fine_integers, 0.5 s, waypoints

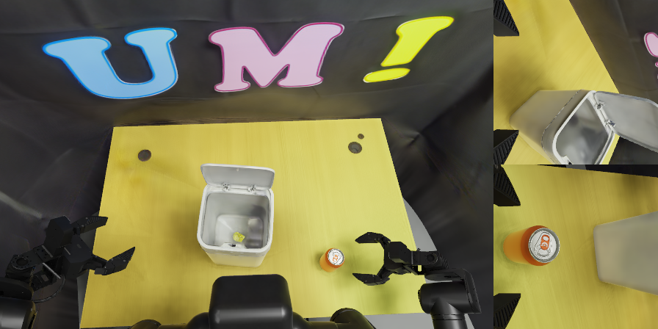R 239 -354 124, 18 68 -71, 97 -26 0, 104. L 274 310 380, 52 -52 -67, -71 -71 0, 108. Camera 30 4 1230, 46 -2 -89, -4 -100 0
23862,-35399,12427,-20175,-15483,-8328,10397,27440,31048,37982,24189,-10012,10710,10780

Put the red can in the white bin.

24795,-29148,6492,-20163,-15502,-8308,8425,27441,31049,37978,24190,-10011,10702,10780
